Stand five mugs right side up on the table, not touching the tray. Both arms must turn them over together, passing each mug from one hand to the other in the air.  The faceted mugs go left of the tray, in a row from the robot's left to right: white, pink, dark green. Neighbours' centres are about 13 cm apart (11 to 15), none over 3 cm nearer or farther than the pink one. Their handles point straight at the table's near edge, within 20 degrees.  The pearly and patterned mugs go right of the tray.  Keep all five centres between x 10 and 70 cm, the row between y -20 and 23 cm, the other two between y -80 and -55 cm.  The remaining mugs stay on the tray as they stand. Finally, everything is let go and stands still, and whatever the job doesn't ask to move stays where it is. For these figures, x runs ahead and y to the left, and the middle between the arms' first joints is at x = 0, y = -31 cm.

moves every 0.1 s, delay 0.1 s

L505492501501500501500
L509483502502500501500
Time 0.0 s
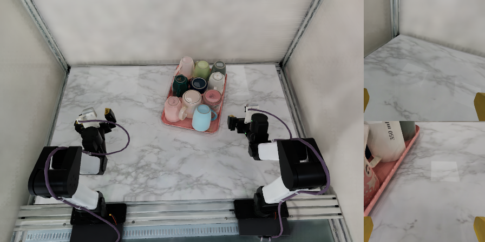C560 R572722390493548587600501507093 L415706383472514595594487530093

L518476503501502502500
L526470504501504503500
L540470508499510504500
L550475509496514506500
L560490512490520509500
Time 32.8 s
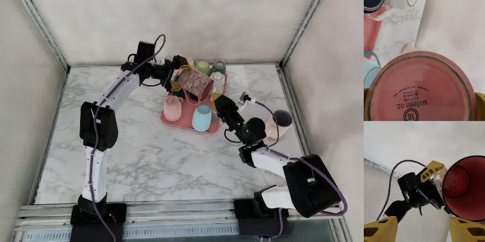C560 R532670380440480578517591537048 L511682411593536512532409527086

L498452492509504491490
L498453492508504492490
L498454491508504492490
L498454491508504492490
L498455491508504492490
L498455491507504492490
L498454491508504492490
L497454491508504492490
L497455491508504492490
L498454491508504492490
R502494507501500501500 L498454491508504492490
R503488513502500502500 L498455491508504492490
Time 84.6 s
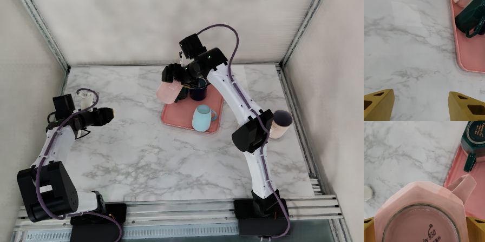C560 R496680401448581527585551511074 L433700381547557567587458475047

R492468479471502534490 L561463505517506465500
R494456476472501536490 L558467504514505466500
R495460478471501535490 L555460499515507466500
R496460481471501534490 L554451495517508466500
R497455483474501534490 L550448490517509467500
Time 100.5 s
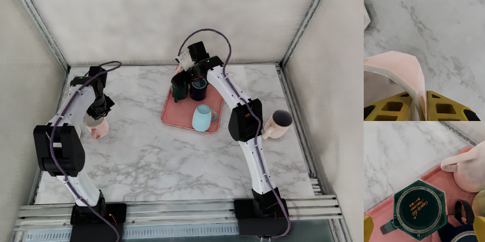C560 R505708431458580544572500569092 L422709381483597516571501571008

R499497501 L500498501
R500498500 L500498501
hold
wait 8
R498499501501501502500 L505503500500503501493
R497499504501502503500 L509506500500506501493
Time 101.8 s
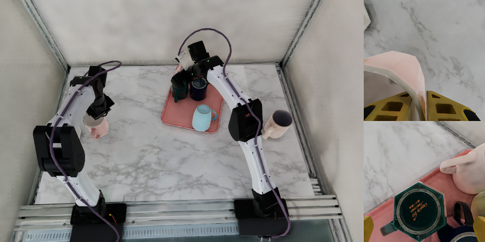C560 R505707432458579544572500569092 L422708381483597517571500571008

R496502503501502503500 L510513499500507501493
R496503503 L509520497500507501493
R495510502 L509526496499508501493
R494512501 L508527498500508501493
R494513503 L507529501499508501493
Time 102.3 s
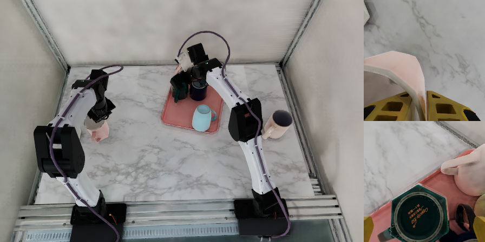C560 R504710432457578545573501568092 L422712379482597515572502570008

R495515503 L507532502498507501493
R496516504 L507529503498506501493
R497518504 L507528502498506501493
R497519504 L507528501497506501493
R498521503 L506529499496506501493
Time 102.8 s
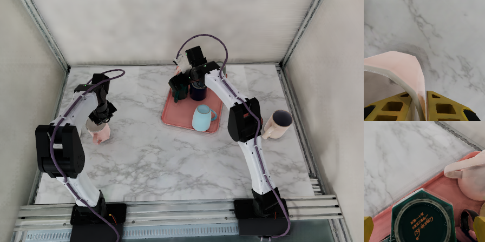C560 R502712433456576547573500568092 L422716379482597517573501569008

R498522502 L507530498495506500493
R499523501497501499500 L508531496494506500493
R500523500496501499500 L508532494493505500493
R500524500496501499500 L509534493492505499493
R501526498495500497500 L503523496496503499493
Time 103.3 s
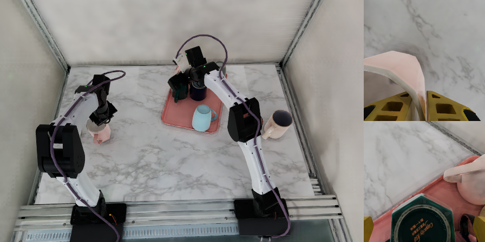C560 R501711434455575548573500568092 L422717380482597517573501568008

R503528496494499496500 L498512500500500499493
R503528496494499496500 L498512500
R502528496494499496500 L500513500
R502528496494499496500 L501513500
R502528496494499496500 L502513499
R502528496494499496500 L502513499
R502528496494499496500 L502513499
R503525496495499496500 L502513499
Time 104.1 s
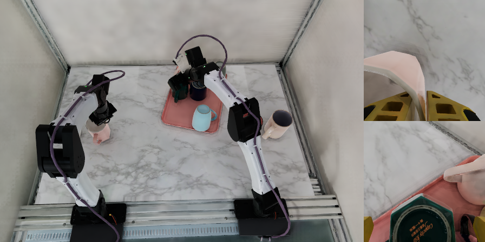C560 R501713434455576548573500568092 L422717380482597518573501569008

R502517496496499497500 L502513499
R501506498 L502513499
L502513499
L502513499
L502513499
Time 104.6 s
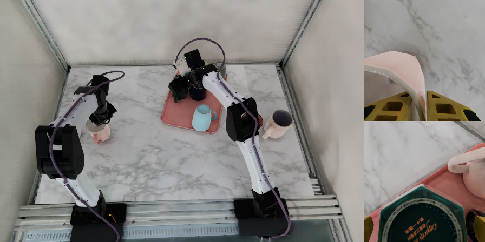C560 R502718433457579545572500569092 L422717380482597519573500569008

L502513500
L502513500
L502513500
L502513500
L502513500
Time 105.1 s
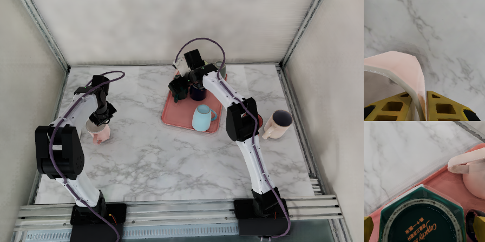C560 R502718433457579544572500569092 L422717379482597519573500569008

L502512500
L502512500
L502512500
R500499500500500500460 L502512500498501499523
R500499500500500500460 L502512500498501499523
R500500500500500500460 L502512499497501499518
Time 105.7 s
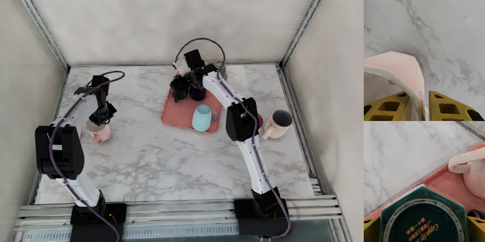C560 R502718433457579544572500569073 L422718380482596520573499569021

R501500500500500500460 L502509498497501500500
R500500500500500500460 L502509497496501500500
R501500500500500500460 L502510496496501500500
R497466504507500504490 L505496497498500498500
R494432508513500507490 L507482498501499496500
R491428503512499508490 L509471497501500496500
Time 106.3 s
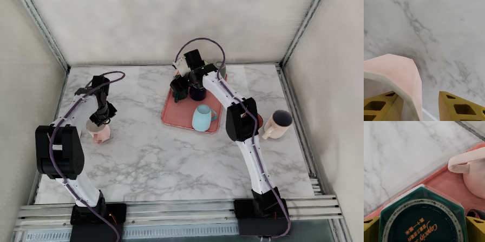C560 R502718433458579544572500569072 L422718381482596521573498569030

R489425498510498509490 L510461497501500495500
R486406497515498513490 L515453495501502493500
R486386495520498516490 L519453491500505491500
R494367495524500522490 L522455493502506486500
R503355495526501527490 L522457496504506483500
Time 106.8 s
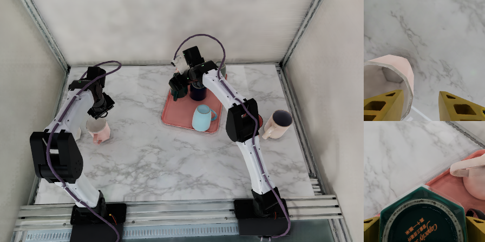C560 R500710431456578545571500570072 L423704383486595528573491568030

R505362493525501533490 L530468496505509478500
R502374493522501538490 L536478495504511475500
R504396491515501541490 L543482497506514472518
R504410491509500543490 L547482501507515470518
R502417488505499544490 L549480505510515468510
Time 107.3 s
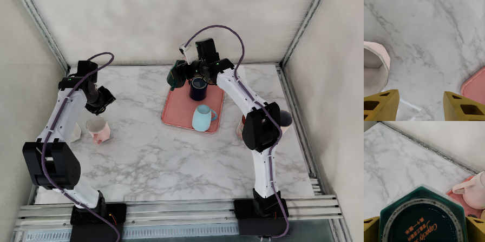C560 R502686424439560552572515567072 L432695384509593536573469561043

R501416484503498545490 L549476510512514466500
R501410481504497546490 L550473511514514466500
R502405479505497547490 L550470512515515466500
R503402478506497547490 L555475513514516466500
R504403476506497546490 L560480513512517465500
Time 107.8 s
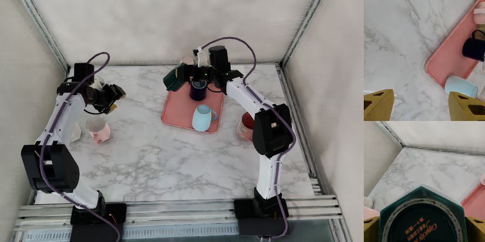C560 R504684419422542546563556554072 L445691388543579544565439545048

R506405475506497546490 L558478512512516465500
R508406473506497545490 L555474512512516465500
R505412472504497545490 L554470512513517465500
R502418472503498544490 L552468512514517466500
R503422472502499543490 L549469510514516468500
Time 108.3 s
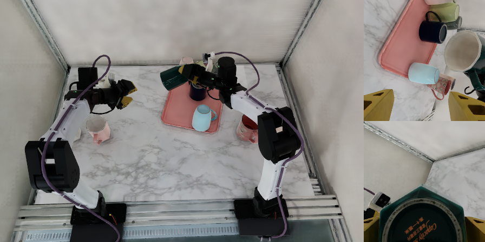C560 R504679414413516546535586536072 L460686393572551548544414526048

R506425472501499542490 L546469508514516470500
R507432476502500538490 L540469506513514474500
R506439479503501534490 L534470505512513477500
R507445484506501527490 L527473502510511483500
R507453487507502521490 L521477500508510487500
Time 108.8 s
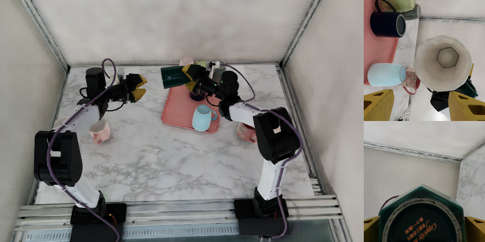C560 R504676409413496548504599515072 L471679398586521547519402509048

R507457490509502516490 L517485496505509491500
R507462491510502512490 L514492494502508494500
R507464491511501510490 L513499493500508496500
R507465491512501508490 L512503493499508497500
R507465491513501508490 L512504493499508498500
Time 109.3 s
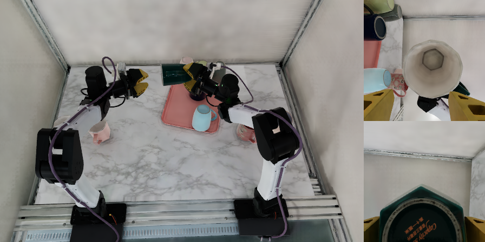C560 R504673408414490550495599511072 L473673400588511547512401502048

R507466491513502507490 L512506493498508498500
R506466491513502507490 L512506493498508498500
R507466491513502507490 L512506493498508498500
R507466491513501507490 L512505493498507498500
R506466490513501507490 L512505493498507498500
R506466490513501507490 L512505493498507498500
R506466490513501507490 L511505493499507499500
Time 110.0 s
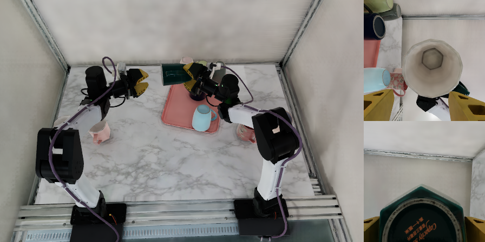C560 R504673408414489550494599511072 L473673400588511546511401502048

R507466491513501507490 L511505493499507499500
R506466490513501507490 L511505493499507499500
R506466491512501507490 L511505493499507499500
R506466491512501507490 L511505493499507499500
R506467492512501506490 L511505493499507499500
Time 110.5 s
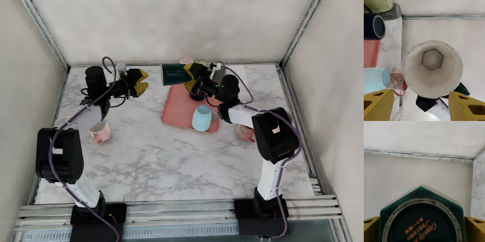C560 R504673408414489550493599511072 L473673400588511546511401502048

R506467492512502506490 L510505494499506499500
R506467492513502506490 L507503496499505499500
R506467492513502506490 L503500498
R506467492512501506490 L501498499
R506467491512501506490 L501498500
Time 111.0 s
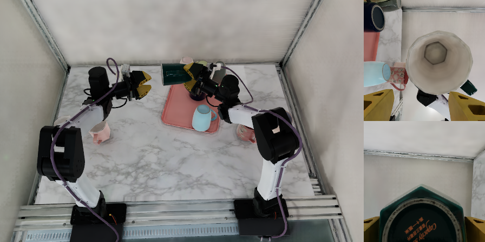C560 R504673408414489550493599511072 L476675398591511541511401503048

R505467491512501506490 L501498500
R505467491513501506490 L500498501
R506466492513501506490 L500498501
R506466491513501506490 L502501504500498499500
R505467491512501506490 L504503508499497499500
R504471493512501505490 L512503513497497497500
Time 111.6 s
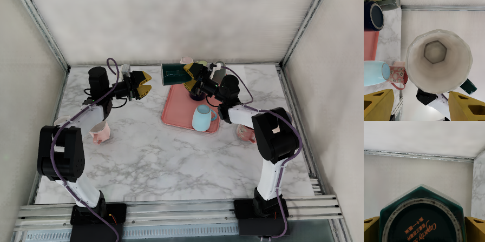C560 R505673408414488550493599511072 L476675398591510540510401503048

R503475495511500504490 L519502519496496495500
R503475495511500504490 L524501521497496495500
R503474495510500504490 L525496523498495495500
R503473494511500504490 L523489523501494496500
R503472494511500504490 L522487523503494497500
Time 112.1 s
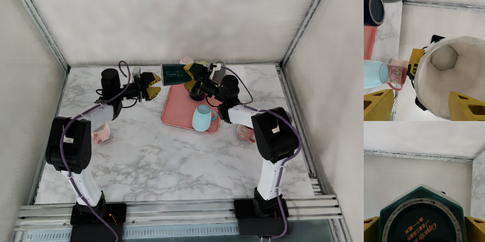C560 R504674408414489550493599511072 L486680401592510537506401510048

R503472494511500504490 L516487520503494498500
R503472494511500504490 L510489518503494499500
R503472494511500504490 L503490515502494499500
R503472494511500504490 L500490513502495499500
R503472494511500504490 L499497508500497500460
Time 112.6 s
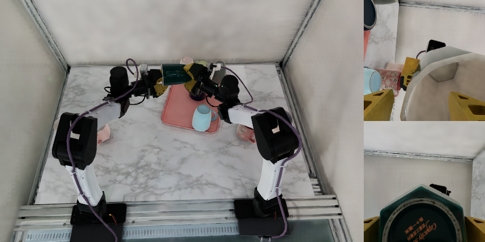C560 R504674408414489550493599511072 L492680404592508538505401509048

R503473494511500504490 L499503503498498500460
R503475494510500504490 L499503503499498500472
R502480496506500503490 L499501503500498500491
R503481496505500504490 L499501503501498501493
R502481496505500504490 L499501503501498501493
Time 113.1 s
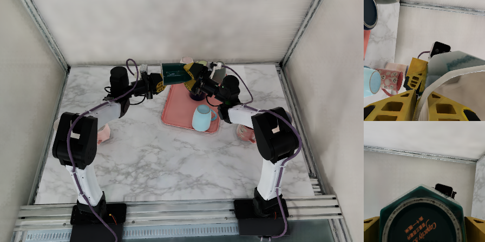C560 R504671408414486549493598516072 L492680405592509539505401511008

R502481496505500504490 L499501503501498501493
R502481496505500504490 L499501504
R503481496505500504490 L499501503
R503481496505500504490 L499501503
R502482496504500504490 L499501504
R502482496504500504490 L499501504
R502482496505500504490 L499501504
R502482496504500504490 L499501504
R502482496504500504490 L499501503
R502482496504500504490 L499501503
R502482496505500504490 L499501503
R502482496505500504490 L499501503
R502482496504500504490 L499501503
R502482496504500504490 L499501503
R502482496504500504490 L499501503
R502482496504500504490 L499501503
R502482496504500504490 L499501502
R502483497504500504490 L499501502
R501499498499500501520 L500488502505499499493
R500515500494499499520 L500474501510499497493
R500515500494499499520 L500475502509499498493
R499522501493499496500 L500476501508500497493
R498524501493499495500 L500477500507500497493
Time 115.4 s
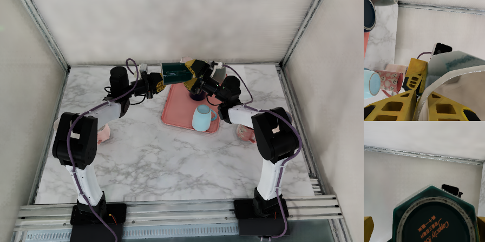C560 R505669408415482549489598517092 L492680405592508539505401509008

R498524501494499494500 L500477500507500497493
R498525501494499494500 L500478500507500497493
R498525501493499494500 L500478500506500498493
R505516500496499494500 L490472498508500498493
R512507499498499495500 L481465495510500499493
R516508499497499495500 L474468494511501503493
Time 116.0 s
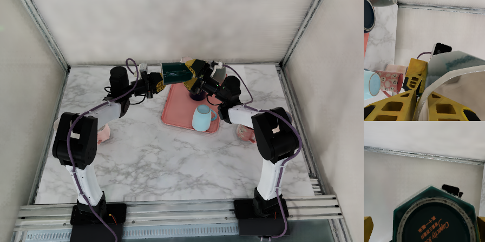C560 R505668408415481549488598517093 L492679405592508539505400507008

R519509499497499495500 L467472493512502506493
R526515501496502494500 L460482495512501513493
R529522501495504494500 L457492497512501519493
R529528501494505494500 L462506496511503525493
R527540504490505493500 L469509493513508528493
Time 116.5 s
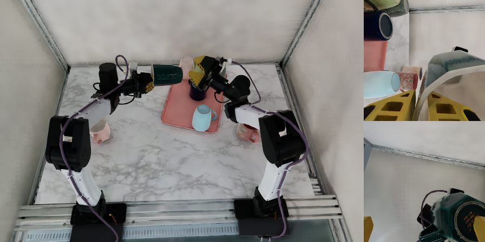C560 R513660406417474549486596526093 L480682405590519540521402501008

R525550508487506492500 L474503487516512530493
R525553511486508492500 L475503483515514530493
R521550509486507492500 L472508480513514531493
R518547508486507493500 L471513479511514531493
R513546509486506493500 L470514477509515531493
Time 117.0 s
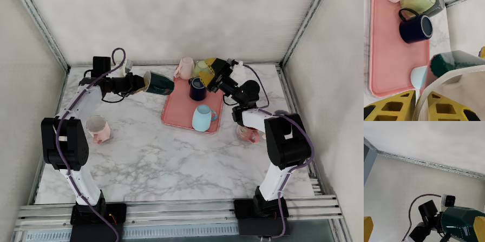C560 R522661405420473554487595529093 L469688403579550536558420482008

R509547510486506493500 L470511477509516530493
R507547512485505493500 L474499473510518529493
R506547512485504492500 L478489470512520529493
R505547512485504492500 L476493466509521529493
R505547512485504492500 L473498463507521529493
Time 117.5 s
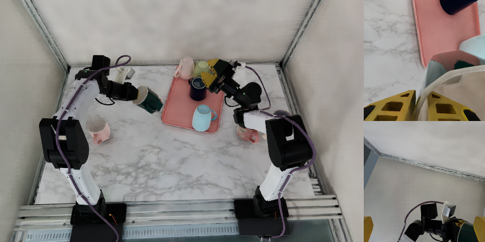C560 R524661405422472555487595530093 L459698396557578527580454462008

R505547512485504492500 L472497462506522528493
R505547512485504492500 L471494464506522528493
R505548512485504492500 L474495468505520525493
R505548512485503492500 L476499472504518523493
R504548512485503492500 L482502476502514517493
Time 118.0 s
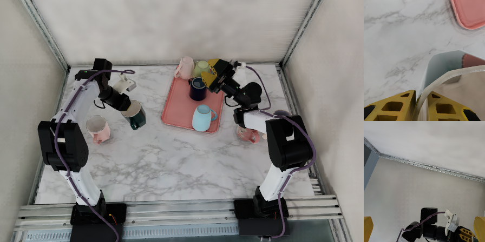C560 R524660405422472556487594530093 L447704388529593520578489439008

R504548512485503492500 L485503479501510513493
R504548512485503492500 L492500484501505507493
R504548512485503492500 L497496489502502503493
R504549512484503492500 L501489492
R504549512484503492500 L503484495504499498493
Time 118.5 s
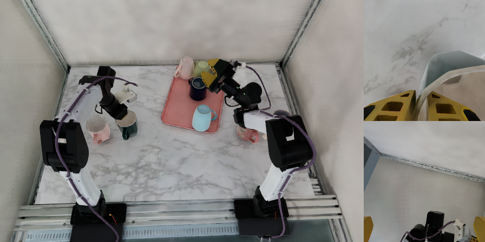C560 R524660404422471556487594530093 L442712382515598514571499430008

R504549512484503492500 L504482496504499497493
R504549512484503492500 L504482495503499497493
R504549512484503492500 L504482495503499496493
R503546512485503492500 L504482495503498496493
R502541512485502493500 L504482495503498496493
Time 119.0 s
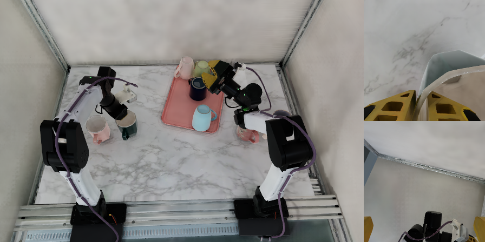C560 R525662405422473557489595530093 L442712382515598514571499429008

R500537511485501495500 L504482495503498496493
R499535511486501496500 L504482495503498496493
R499534510486501496500 L504482494503498496493
R499534510486501496500 L504482495503498496493
R499533510486501496500 L504483495503498496493
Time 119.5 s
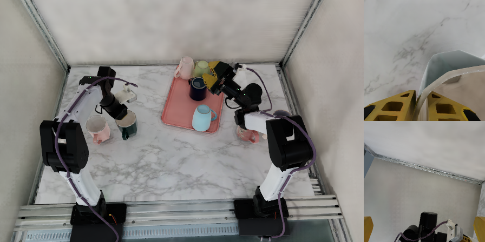C560 R525664405422475558491595530093 L442711382515598515571500429008

R499534510485501497500 L504487494501498497493
R499534510485501497500 L504488494501498497493
R499533510485500497500 L504488494501498497493
R499533510485500497500 L504488494501498497493
R499533510485500497500 L504488494501498497493
R499533510485500497500 L504488494501498497493
R499533510485500497500 L504489495501498497493
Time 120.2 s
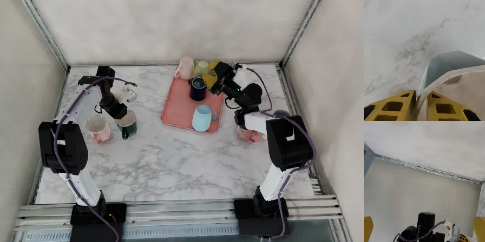C560 R526664405423475558491595530093 L442710383515597517571501429008

R499533510485500497500 L504493495500498497493
R498532509486500497500 L504499496498498497493
R498529508488500497500 L504502496498499497493
R498525507489500497500 L504502496498499497493
R498523506491500498500 L504502497498499498493
